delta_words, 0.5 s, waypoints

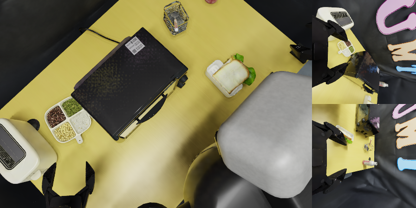R 477 768 368, -62 59 51, 64 2 77, 92. L -261 760 -52, -13 49 86, 98 21 2, 85. Camera 1001, 0 99 17, 100 0 0

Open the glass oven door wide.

L right 135 down 20 near 1 tipaway 7 cw 14 tipleft 26 close 25
